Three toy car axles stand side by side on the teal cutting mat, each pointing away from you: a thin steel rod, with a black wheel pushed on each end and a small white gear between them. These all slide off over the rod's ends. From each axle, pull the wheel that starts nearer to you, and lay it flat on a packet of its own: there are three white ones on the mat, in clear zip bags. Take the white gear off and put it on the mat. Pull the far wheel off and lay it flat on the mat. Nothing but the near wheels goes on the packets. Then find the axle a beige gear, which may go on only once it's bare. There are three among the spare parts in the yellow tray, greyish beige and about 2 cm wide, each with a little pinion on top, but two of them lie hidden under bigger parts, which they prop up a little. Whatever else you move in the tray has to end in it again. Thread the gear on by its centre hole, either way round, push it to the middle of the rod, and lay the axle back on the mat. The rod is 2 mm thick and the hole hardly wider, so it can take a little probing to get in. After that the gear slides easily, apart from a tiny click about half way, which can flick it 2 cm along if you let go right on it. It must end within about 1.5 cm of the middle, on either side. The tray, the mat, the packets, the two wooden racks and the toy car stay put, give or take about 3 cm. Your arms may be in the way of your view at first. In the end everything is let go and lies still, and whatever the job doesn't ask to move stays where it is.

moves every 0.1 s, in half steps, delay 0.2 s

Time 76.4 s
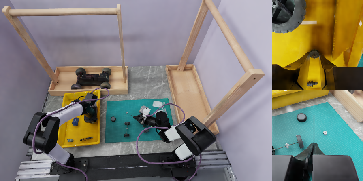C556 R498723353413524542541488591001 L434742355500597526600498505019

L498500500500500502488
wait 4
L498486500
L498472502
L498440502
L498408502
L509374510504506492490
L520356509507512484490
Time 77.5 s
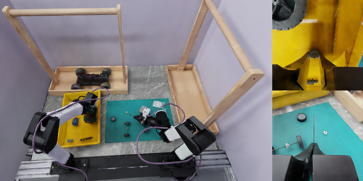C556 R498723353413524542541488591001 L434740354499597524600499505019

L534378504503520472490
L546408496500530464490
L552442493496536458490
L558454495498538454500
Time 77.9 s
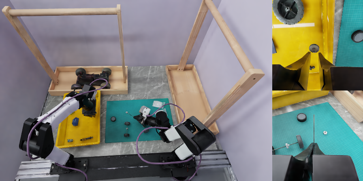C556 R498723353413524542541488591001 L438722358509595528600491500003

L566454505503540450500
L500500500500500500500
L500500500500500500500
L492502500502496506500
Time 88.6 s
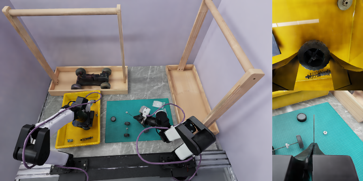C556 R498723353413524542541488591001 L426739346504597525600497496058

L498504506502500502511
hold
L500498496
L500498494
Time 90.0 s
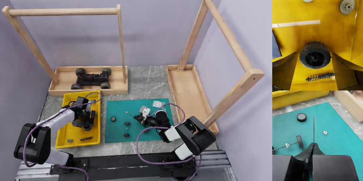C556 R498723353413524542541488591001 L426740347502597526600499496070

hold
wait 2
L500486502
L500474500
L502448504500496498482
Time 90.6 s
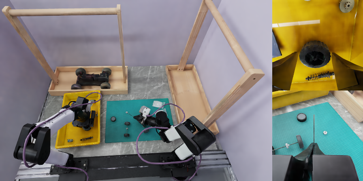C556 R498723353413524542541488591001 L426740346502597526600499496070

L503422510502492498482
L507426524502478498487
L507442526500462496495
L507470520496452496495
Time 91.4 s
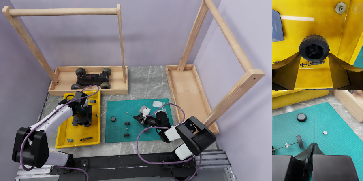C556 R498723353413524542541488591001 L427730348500597523598495520057

L506490538500438500500
L504490536500438500500
L504492534500438500500
L504494534498438500500
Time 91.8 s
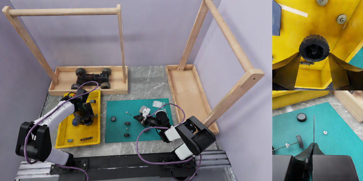C556 R498723353413524542541488591001 L429729350496598520591495542057

L504494534498438500500
L504494536498438500490
L502494536498438502490
L502496536498438502490
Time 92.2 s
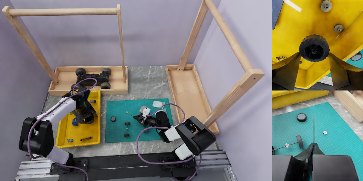C556 R498723353413524542541488591001 L430729354493598516576495565057

L502498536498438502490
L502500534498438502490
L504498534498436502490
L504498534496436502490
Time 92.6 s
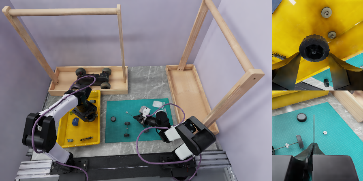C556 R498723353413524542541488591001 L432729358491599512553495585057

L504498534496438502490
L502500532496442502490
L503500528496446502490
L501500524496454502490
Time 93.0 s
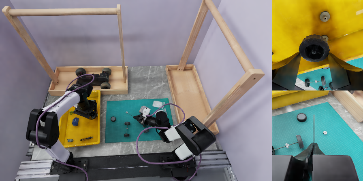C556 R498723353413524542541488591001 L433730362490599507528496596057

L503500524496456502490
L505500524496456500490
L505500522496458500490
L503500516496468500490
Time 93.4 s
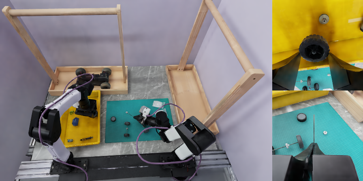C556 R498723353413524542541488591001 L433730364489599504508497600057

L503500510496480500490
L502498508496488500490
L502498506498492500490
L502498508498494500490
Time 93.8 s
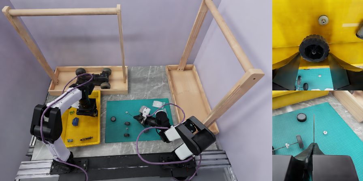C556 R498723353413524542541488591001 L434730365489599502497498600057

L502498506
L502498506
hold
hold
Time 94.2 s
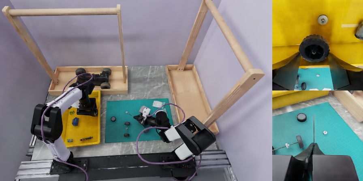C556 R498723353413524542541488591001 L434730366489599501495498600057

hold
hold
L495500488
L489500477500500502490
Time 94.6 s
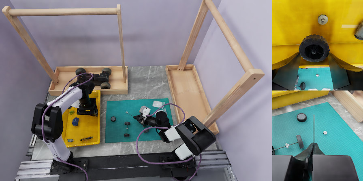C556 R498723353413524542541488591001 L434730366488599500494499600057

L476500453500500506490
L465502430500502508490
L458498420502502508490
L454496424503502510490
L460500450503502510490
L460506456503502512490
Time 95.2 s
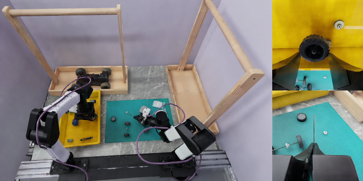C556 R498723353413524542541488591001 L431729355488599499494501600057

L460512458501502512490
L464514460501502510490
L466516468503502510490
L469522478504504508490
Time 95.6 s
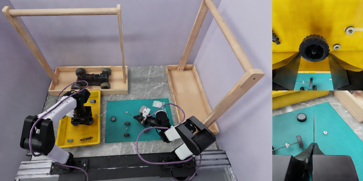C556 R498723353413524542541488591001 L428730349486599498493501600057

L473524481504504508490
L475526487504504508490
L478524493506504508490
L480522497506504508490
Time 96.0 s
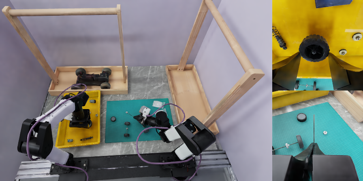C556 R498723353413524542541488591001 L426732346485599497493502600057

L480522497506504506490
L482524497504504506490
L482524495504504506490
L482524495504502506490
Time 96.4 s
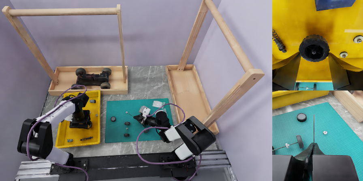C556 R498723353413524542541488591001 L426734346485599499494500600057

L480522495502502506490
L482518495502502508490
L482516495502502508490
L482516493500502508490
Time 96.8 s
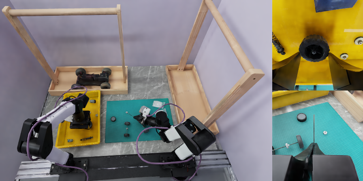C556 R498723353413524542541488591001 L426735346485599500494499600057

L482516493500502508490
L482516491500502508490
L484514493500502506516
L488508495500502504516
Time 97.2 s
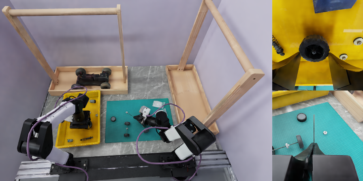C556 R498723353413524542541488591001 L426736346484599500494499600057

L492502502502502502513
L496500502
hold
hold
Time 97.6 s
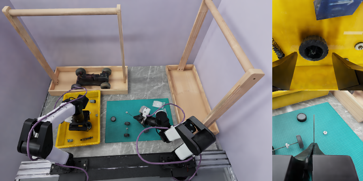C556 R498723353413524542541488591001 L424737346481598500495499600071

hold
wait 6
L502486500
L500476498
L504458502
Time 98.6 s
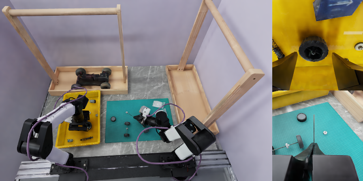C556 R498723353413524542541488591001 L424737346481598501495498600071

L506440508
L520448539498500496500
L533466564500500492500
L531488552496500492500
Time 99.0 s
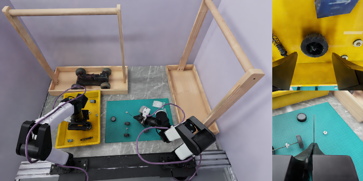C556 R498723353413524542541488591001 L424731347481598502495497600071

L536506546494500492500
L538504546497500490500
L541500554499500488500
L538498546501500490500
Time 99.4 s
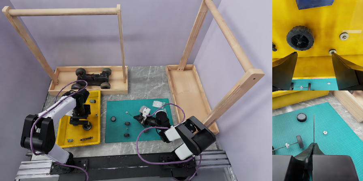C556 R498723353413524542541488591001 L426731354483598501495499600071

L536498538501498490467
L534498534500498492467
L534496538500498492477
L532498536500498492500
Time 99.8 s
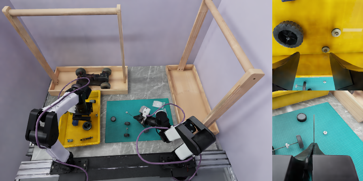C556 R498723353413524542541488591001 L429732359485599500495499600039

L531498530500498492500
L529498525500498492500
L531498528500498494500
L531498528500498494500
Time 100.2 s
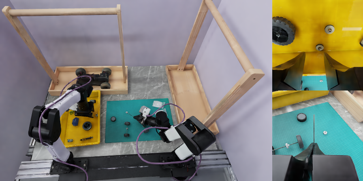C556 R498723353413524542541488591001 L430732363485599500495499600038

L527498523500498494500
L523496515500498494500
L521496513500498494500
L521494513500498494500
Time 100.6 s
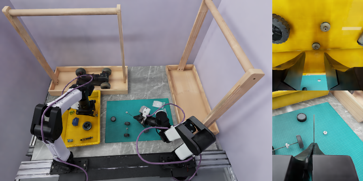C556 R498723353413524542541488591001 L431733365486599501496499600038

L521494511500498494500
L521494511500498494500
L518496509
L512500503
L504500498
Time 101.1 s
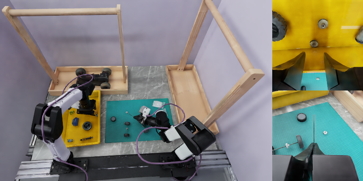C556 R498723353413524542541488591001 L434732366487599502495498600038

L500500496
hold
hold
hold
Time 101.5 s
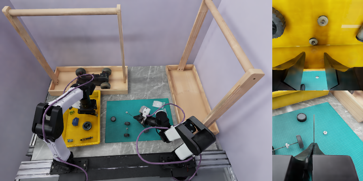C556 R498723353413524542541488591001 L434732366488599501494499600038

hold
L500508500
L502518498
L502528496
L502536496
L500542494
L498540492
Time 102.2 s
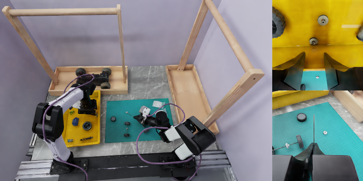C556 R498723353413524542541488591001 L435733367489599501495498600038

L498538492
L498534494
L498536494
L498534494
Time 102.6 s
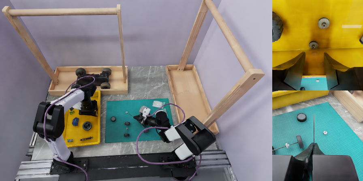C556 R498723353413524542541488591001 L435736366488599501495499600038

L498530494
L498524494
L498520492
L497518490
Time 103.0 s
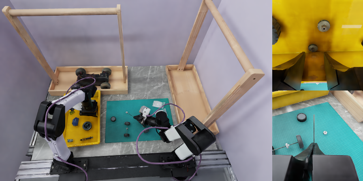C556 R498723353413524542541488591001 L435738367489599501495498600038

L497518490
L496514492
L498508498
L498504500
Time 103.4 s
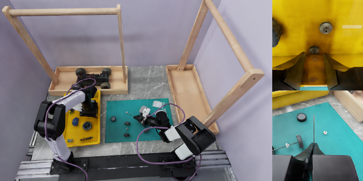C556 R498723353413524542541488591001 L435740365488599500495499600038

hold
hold
hold
hold
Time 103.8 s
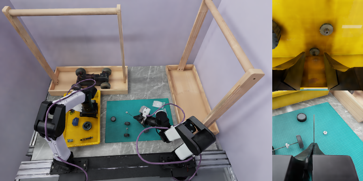C556 R498723353413524542541488591001 L435741365489599501495499600038

L498502498
L498502498
L496506500
L496508500
L496510502
L496510500
L496506502
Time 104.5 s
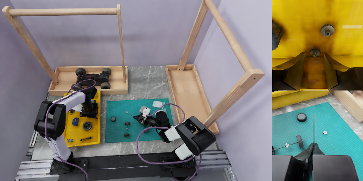C556 R498723353413524542541488591001 L435742365488599500495499600038

L498502502
L498500504
L498500504
L498500504
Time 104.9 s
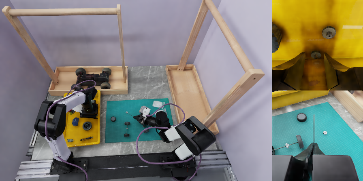C556 R498723353413524542541488591001 L435742365488599500495499600038

hold
L498500502500500500473
L498500502500500500473
L498500502500500500481
L496500498498500500494
L496500498498500500494
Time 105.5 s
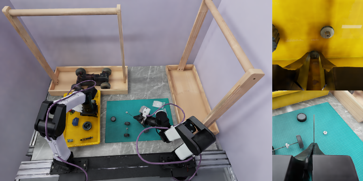C556 R498723353413524542541488591001 L435743365489599501494498600019

L498500498498500500494
L498500498498500500504
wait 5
L498494498
L498490498
L496482498
L498474500
L498466504
L501458510
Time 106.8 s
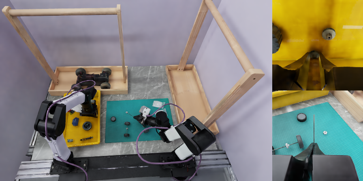C556 R498723353413524542541488591001 L434742364488599498494501600019

L501462512508502500500
L503468512508502498500
L505472512510502499500
L505472514510502499500
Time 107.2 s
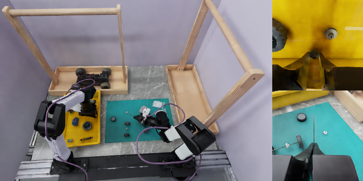C556 R498723353413524542541488591001 L433741363488599496494503600019

L505472516510500499500
L505472516510500499500
L505474516510500499500
L505478512510500499500
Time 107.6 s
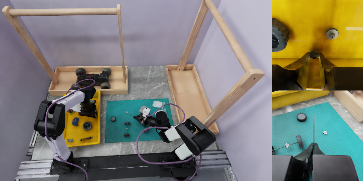C556 R498723353413524542541488591001 L433740363488599496494503600019

L504488506
L502498502
L502504500
L500506500
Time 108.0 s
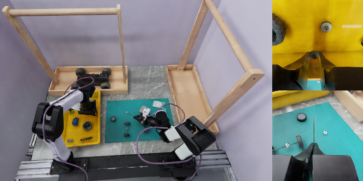C556 R498723353413524542541488591001 L434736365489599501495499600019

L500506500
L500506500
L500506500
L500506500
L500506500
L500506500
L500506500
L500506500
L500506498
L500506496
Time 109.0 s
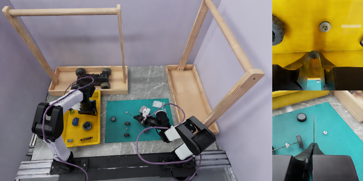C556 R498723353413524542541488591001 L434736366489599502495498600019

L498506496
L498504496
L498504496
L500502496
L500502496
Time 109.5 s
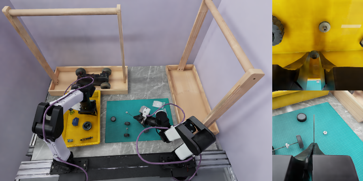C556 R498723353413524542541488591001 L434737366489599501495498600019

hold
L498488496
L498474496
L500442496498502500500
L502408498500504500500
L514394507510518493500
L522396505519530487500
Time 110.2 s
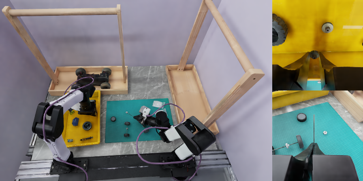C556 R498723353413524542541488591001 L433734365488599499495501600019

L528418495521542483500
L536436496521550479500
L542454498523554475500
L546464498523556475500
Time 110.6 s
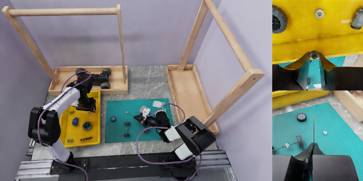C556 R498723353413524542541488591001 L435723366492599508507492599019

L548470500527558473500
L550466509529558471500
L550466511531558472500
L549462513533558472500
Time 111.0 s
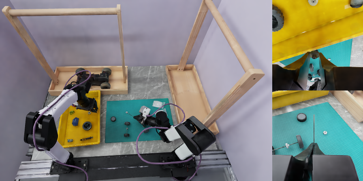C556 R498723353413524542541488591001 L439721365502599515526485595019

L551462513533560472500
L549462513536558470500
L549460515536558470500
L547460512536558470500
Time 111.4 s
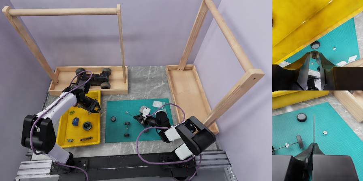C556 R498723353413524542541488591001 L445720365518596523548471583019

L545456514538558470500
L545456514538558468500
L545458512538558468500
L546456510538558468500
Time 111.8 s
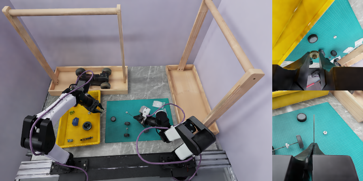C556 R498723353413524542541488591001 L450719365534591526562458567019

L548458510538560468500
L548462508538560468500
L546466508536560468500
L546468510536558468500
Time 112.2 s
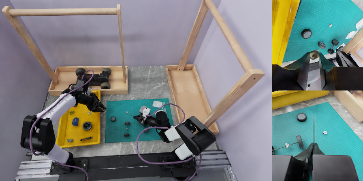C556 R498723353413524542541488591001 L454716365547584526569446548019

L546464510536558466500
L545458512538558466500
L545452516540560464500
L547446520544560462500
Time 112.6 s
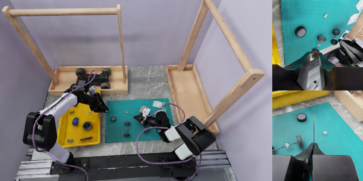C556 R498723353413524542541488591001 L460717363562576518572435524019

L549444520544560462500
L547444514542560462500
L550446511542560462500
L548446504540560462500
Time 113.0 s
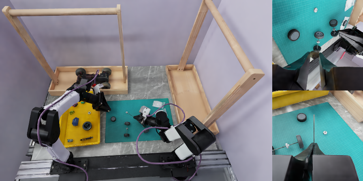C556 R498723353413524542541488591001 L464715365574567511567426499019

L550448499536562462500
L548448496534562462500
L546448496534560462500
L545448490532560462500
